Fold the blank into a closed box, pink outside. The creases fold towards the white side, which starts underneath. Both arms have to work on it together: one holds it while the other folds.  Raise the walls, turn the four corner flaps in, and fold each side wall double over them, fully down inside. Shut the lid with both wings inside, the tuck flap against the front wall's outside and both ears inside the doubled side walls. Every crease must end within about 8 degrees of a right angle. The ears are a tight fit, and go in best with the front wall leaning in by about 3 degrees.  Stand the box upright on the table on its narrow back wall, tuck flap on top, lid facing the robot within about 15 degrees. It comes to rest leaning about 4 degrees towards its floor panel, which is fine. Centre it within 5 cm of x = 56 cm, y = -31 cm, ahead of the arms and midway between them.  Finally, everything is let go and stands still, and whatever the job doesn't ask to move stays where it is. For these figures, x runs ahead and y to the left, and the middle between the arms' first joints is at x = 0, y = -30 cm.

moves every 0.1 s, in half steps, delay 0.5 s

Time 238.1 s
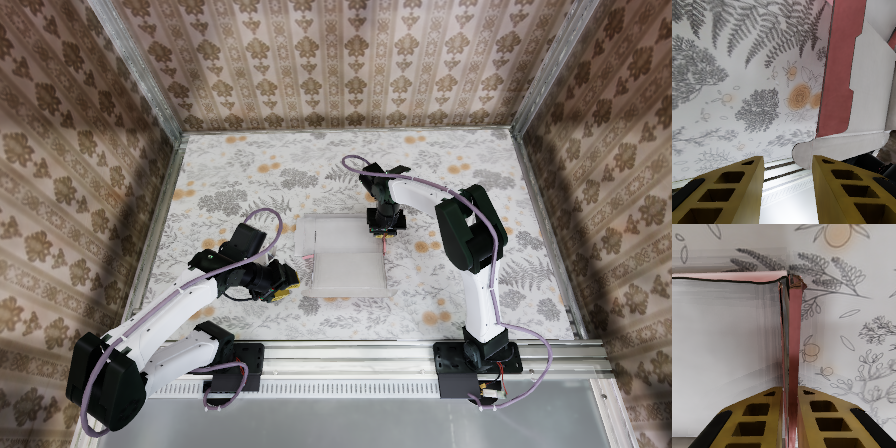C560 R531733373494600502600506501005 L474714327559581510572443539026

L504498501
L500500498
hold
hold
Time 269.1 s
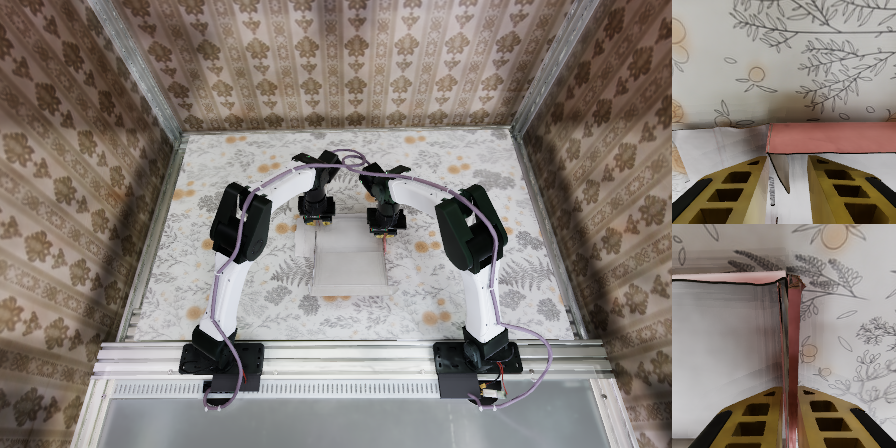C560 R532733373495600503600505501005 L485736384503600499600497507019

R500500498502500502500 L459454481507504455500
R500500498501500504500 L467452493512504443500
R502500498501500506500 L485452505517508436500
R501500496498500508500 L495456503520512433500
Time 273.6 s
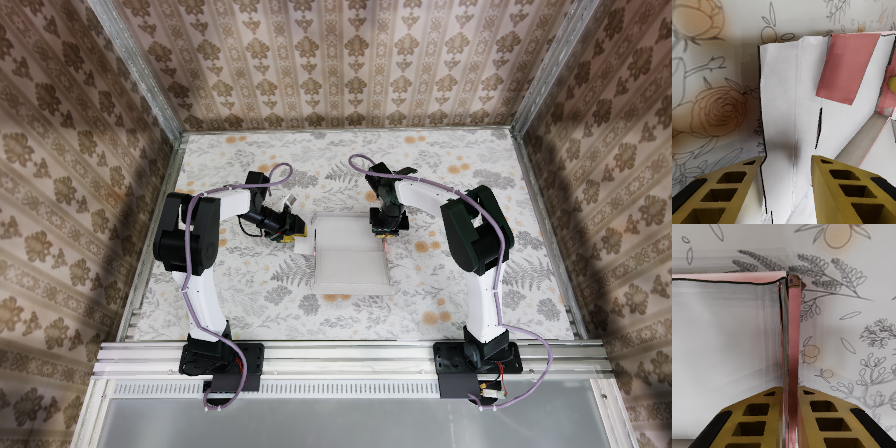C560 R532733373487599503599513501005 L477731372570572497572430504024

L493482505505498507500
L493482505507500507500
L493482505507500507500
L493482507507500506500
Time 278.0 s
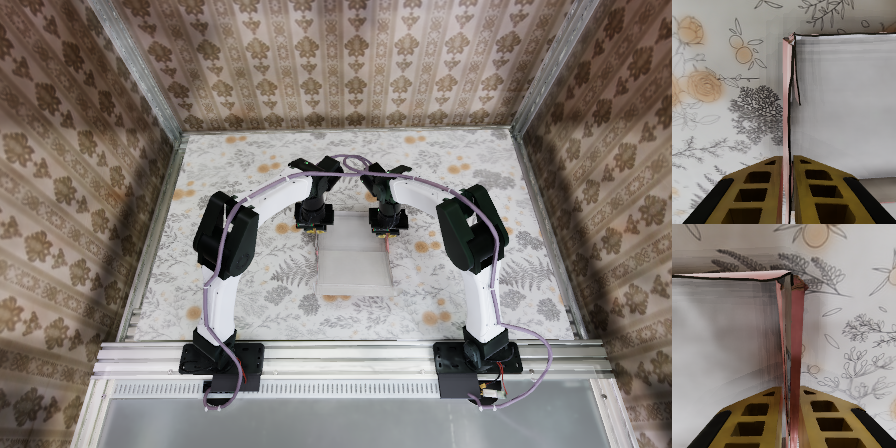C560 R533733373497600503600503500006 L485727372502600501600498503001

R494500501 L494502499
R494500501 L494502499
R494500501 L494502499
R494500499 L496502499
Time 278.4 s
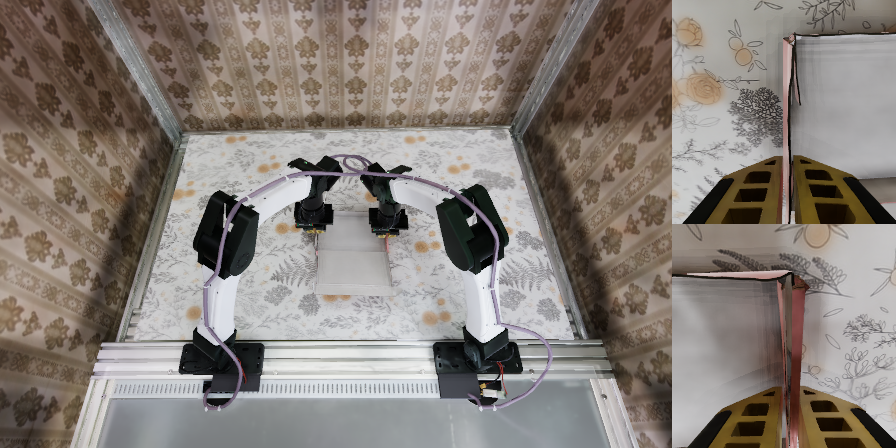C560 R533733373497600503600503500006 L485727373503600500600497503001

R494500501 L496500499
R496500499
R496500499
R496500499
R496500499
R496500499
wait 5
L498504500
L498508500
L498510500
L498512500
L500510500
L500506500
L500504500
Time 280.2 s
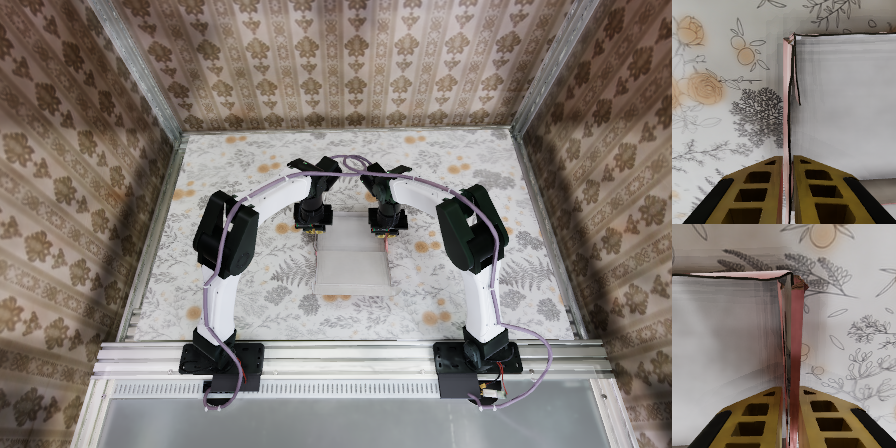C560 R533733373496600503600504500006 L484728372502600500600498503001

L500504500
L500504500500502500522
L500504500500502500522
L500504500500500502515
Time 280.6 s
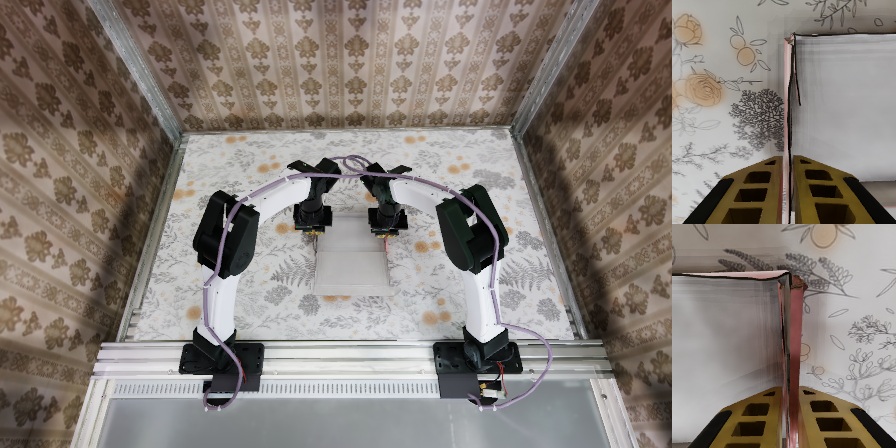C560 R533733373496600503600504500006 L484729372502600500600498503001

R510500500 L495504493
R510500500 L495504493
R510500500 L495504493
R511500498 L495504493
R509500498 L497504495
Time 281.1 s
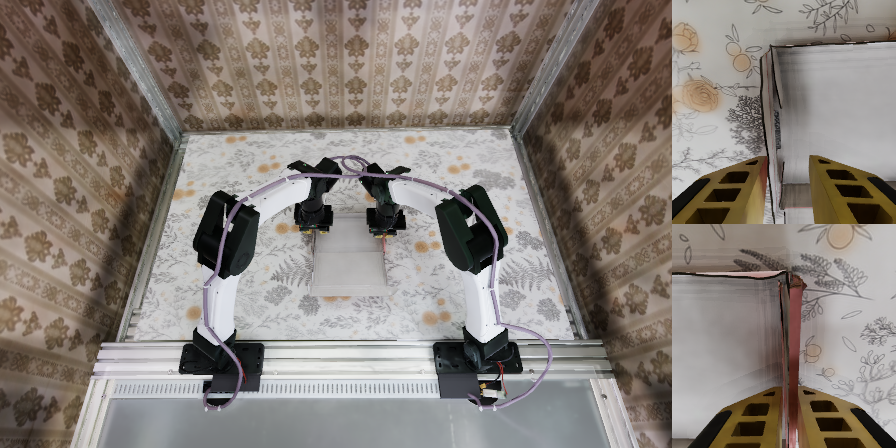C560 R531733373494600503600506501006 L485729373503600502600497502022

R509500498 L509496496
R508500500 L521490496
R509500498 L529488496
R508500500 L535486497
R508500500 L541492498
R508500500 L533492499499498494500
R507500497 L516494499497496495500
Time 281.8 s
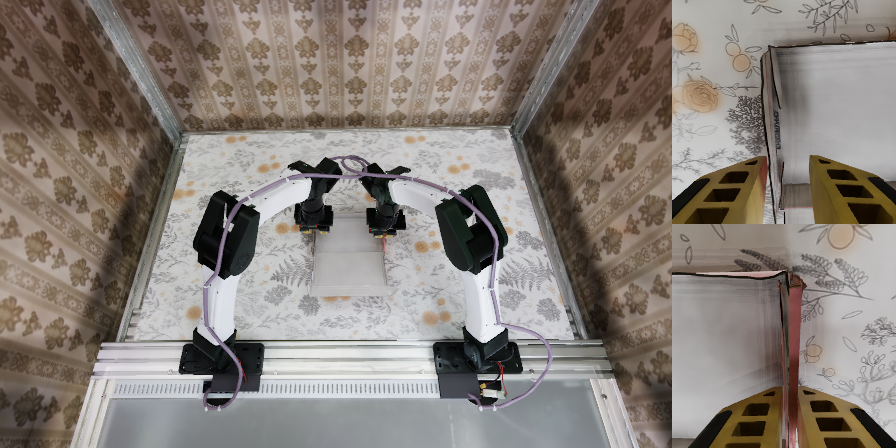C560 R531733373494600503600506501006 L485729373501600502600499501022

R504500499 L505492503497494495500
L503492505496494497500
L503492505496494497500
L501492504496494497500
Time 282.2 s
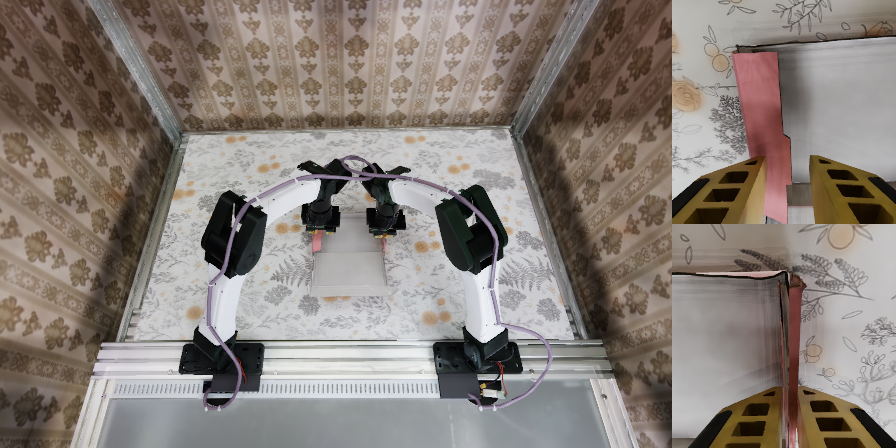C560 R531733373494600503600506501006 L491729372500600502600500499022

L498494500496494497500
L495496497
L495498497
L494496499
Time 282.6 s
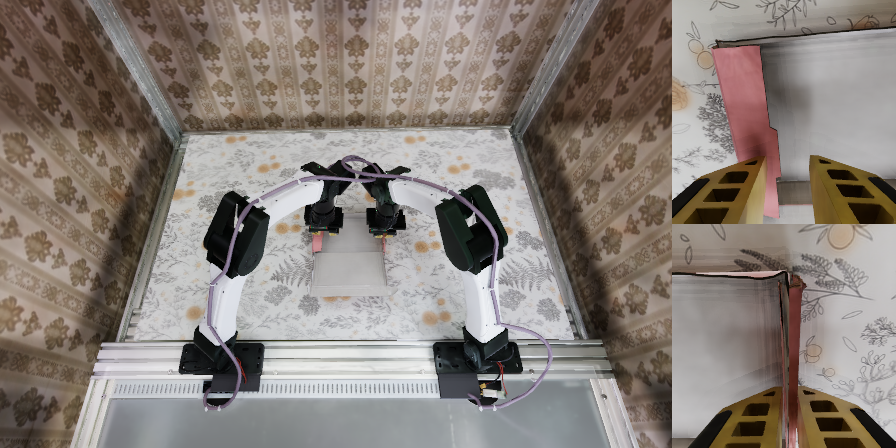C560 R531733373494600503600506501006 L492729373501600502600499499022

L496496501
L498496502
hold
hold
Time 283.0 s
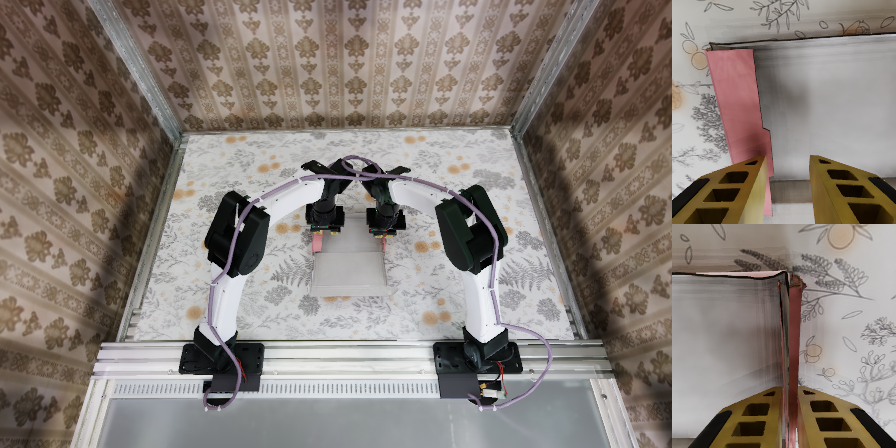C560 R531733373494600503600506501006 L492729372502600501600498501022

hold
L499480506502502500500
L496462507
L496464507
